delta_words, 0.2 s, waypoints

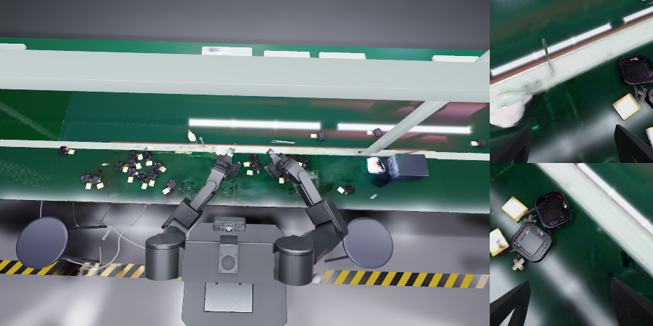R 139 1204 410, -42 82 39, 68 0 73, 69. L -57 1202 426, 30 73 61, 89 1 -45, 70. Camera 1261, 1 95 33, 100 -1 0

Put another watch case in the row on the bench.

R right 67 up 3 away 26 cw 11 open 1 L right 60 down 3 away 17 ccw 1 open 6
